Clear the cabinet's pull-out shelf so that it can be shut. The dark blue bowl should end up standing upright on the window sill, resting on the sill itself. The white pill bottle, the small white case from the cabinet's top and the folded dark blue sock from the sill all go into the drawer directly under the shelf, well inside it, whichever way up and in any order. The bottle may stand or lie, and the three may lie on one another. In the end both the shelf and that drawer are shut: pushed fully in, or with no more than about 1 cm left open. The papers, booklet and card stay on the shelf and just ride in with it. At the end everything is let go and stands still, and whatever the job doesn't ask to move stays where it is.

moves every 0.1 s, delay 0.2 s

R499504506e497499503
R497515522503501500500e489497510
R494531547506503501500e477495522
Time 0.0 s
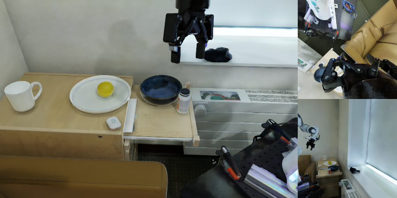C540 R524571365499594466427476436085e621474325

R494551575509503501500e463494537
R498570596512503500500e450496552
R505586609513501499500e441500565
R505567581509500498500e453502552
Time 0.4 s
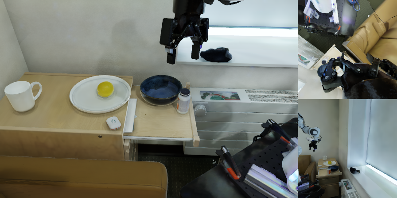C540 R522579377496596472424479438085e616474330

R511573580510498498500e452508557
R515576583512496498500e454514561
R522583589514494498500e453520567
R529587584513493498500e455526570
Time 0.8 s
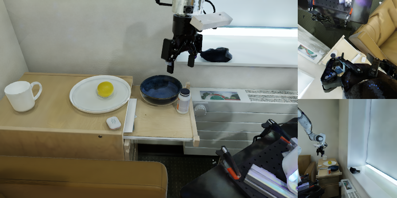C540 R527604406497599485423488437085e601475348

R529583572511493498500e460530567
R524569556508493499500e468529557
R514547539506494499500e478523541
R504525526504495500500e487514524
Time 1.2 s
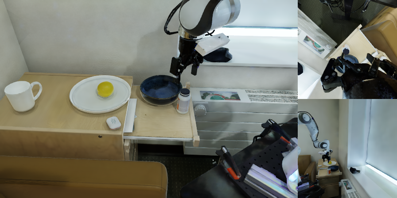C540 R537629426500600496425497433085e591480363

R498508517503496500500
R496499512503497501500
R497496511503497501500
R498496509502497500500
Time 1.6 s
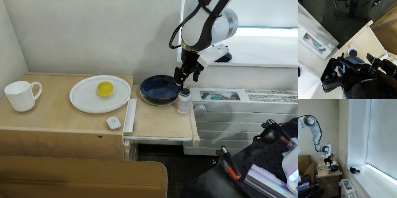C540 R539636430501600498427499432085e587485371

R499497508502497500500
R499497507
R500498505
R501499503
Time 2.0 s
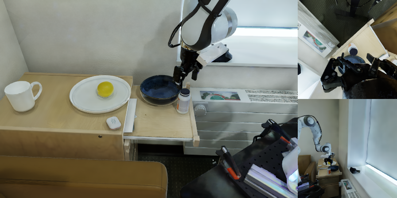C540 R538635432500600499428500430085e587485371

hold
hold
hold
hold
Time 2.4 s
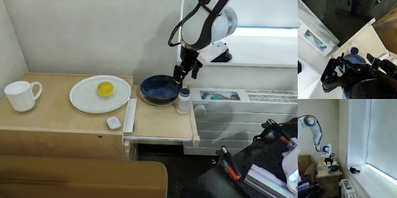C540 R538635433500600500429500430085e587485371

R500507499
R500513499
R500526498
R500535498
R500533498
R499532499
R498528500
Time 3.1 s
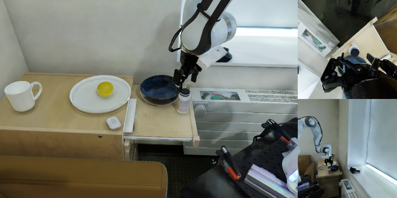C540 R538640432500600500429500430085e585487374

R497524502
R497521502
R498518502
R498513502
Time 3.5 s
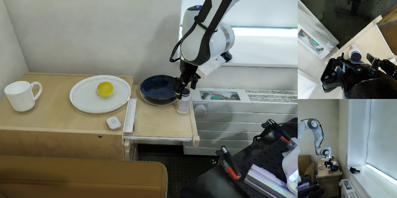C540 R539648432500600500429500429085e581491378

R498511501
R498510501
R498511501
R498512501
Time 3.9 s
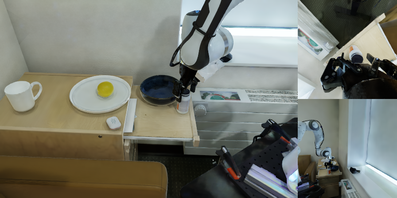C540 R539652432500600500429500429085e580494381

R498511501
R498508501
R498506501
R498504501
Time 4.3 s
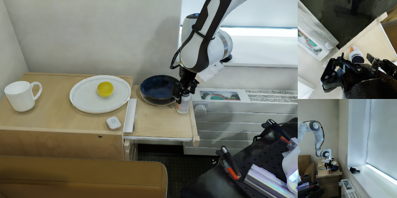C540 R539654432500600500429500429085e579495382

R498503501
R498502501
R498502500
R498502500500501500460
R499501499500501500460
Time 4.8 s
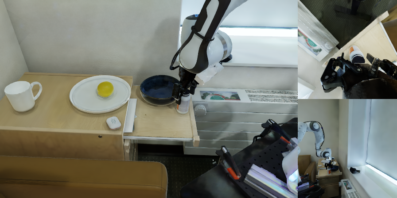C540 R538655432500600500429500429085e578496382

R499501499500501500460
R500500499500501500460
R500499500500501500460
R500499500500501500460
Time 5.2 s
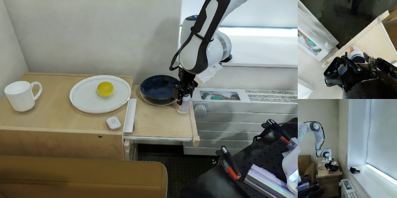C540 R538655432500600500429500429053e578496383

R500499500500500500460
R500499500500500500460
R500499500500500500460
hold
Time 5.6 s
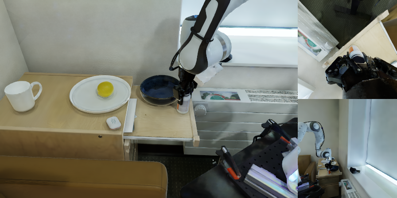C540 R538655432500600500429500430051e578496382

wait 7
R500484500
R500469500
R500447499
R501429495
R487427487
R473431478
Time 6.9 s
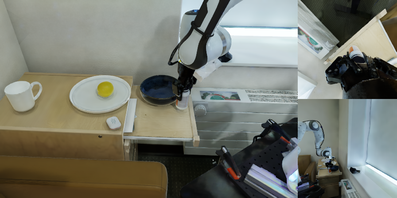C540 R536647435500600501429500430051e581492378

R461453473499501500490
R455473471
R456490473
R471499482497500498490
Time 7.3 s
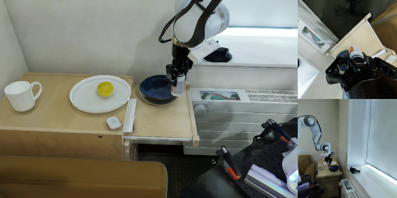C540 R526630430499600502428500430051e585485369

R471502486497500498490
R467503488498501498490
R459504487
R467504488
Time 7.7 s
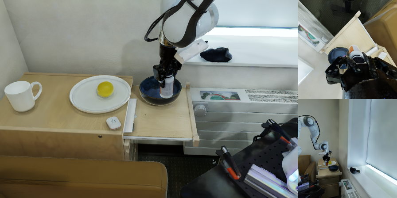C540 R516628425498600502428500431051e582485367

R465504487498500498490
R463504487497500498490
R458503486497500498490
R467503489498500498490
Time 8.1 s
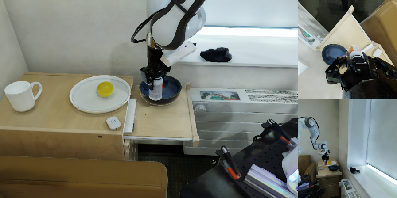C540 R505629421498600502427500431051e577487367

R465504488
R463504487
R457504485498500498490
R466504488497500498490
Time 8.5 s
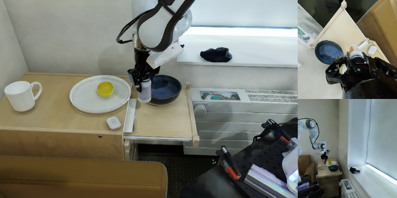C540 R495628418498600502427500431051e572490367

R464504488497500498490
R463504488498500498490
R457504487498500498490
R466504488498500498490
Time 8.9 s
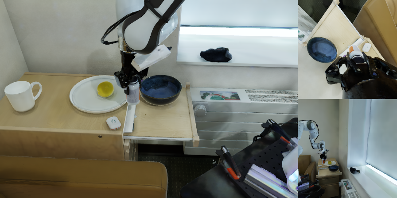C540 R485628415498600502427500431051e568492367

R464504487498500498490
R462504487498501498490
R457504486498501498490
R466504488498500498490
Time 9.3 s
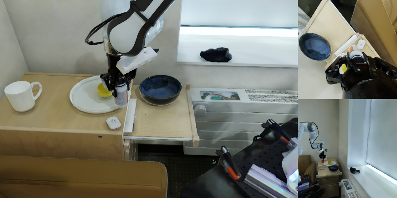C540 R473629411498600502427500432051e562497367

R464504488498500498490
R462505488498500497490
R456504486498500498490
R464504489498500498490
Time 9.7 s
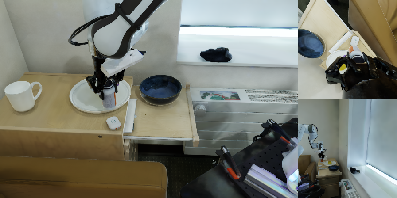C540 R463629407498600502427500432051e557501366

R469516490497500498490
R475525492497500498490
R478530493498500498490
R480529494498500498490
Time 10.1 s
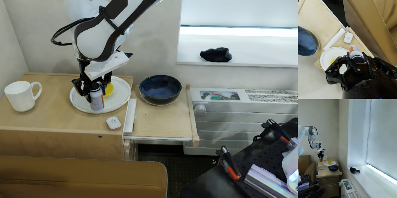C540 R454630404498600502427500432051e552506366

R485527495
R490522497
R494519499
R496515500
